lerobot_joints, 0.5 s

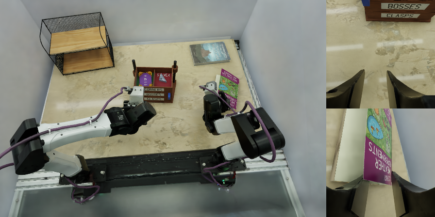R joints 14 80 11 42 44 -23, 292 -365 69, 78 -53 -34, -21 -73 65, 38. L joints -65 83 57 -35 -42 -49, 216 54 135, 75 -5 -66, -9 -100 -2, 38. Camera -166 -35 902, 47 -3 -88, -8 -100 -1
{"right_j1.pos": 14.1, "right_j2.pos": 79.7, "right_j3.pos": 11.2, "right_j4.pos": 41.7, "right_j5.pos": 44.4, "right_j6.pos": -23.5, "right_grip.pos": 43, "left_j1.pos": -65.5, "left_j2.pos": 82.8, "left_j3.pos": 56.6, "left_j4.pos": -34.7, "left_j5.pos": -42.1, "left_j6.pos": -48.5, "left_grip.pos": 43}

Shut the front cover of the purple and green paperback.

{"right_j1.pos": 20.3, "right_j2.pos": 93.4, "right_j3.pos": 14.2, "right_j4.pos": 53.6, "right_j5.pos": 52.5, "right_j6.pos": -33.5, "right_grip.pos": 43, "left_j1.pos": -65.5, "left_j2.pos": 82.8, "left_j3.pos": 56.6, "left_j4.pos": -34.7, "left_j5.pos": -42.1, "left_j6.pos": -48.5, "left_grip.pos": 43}
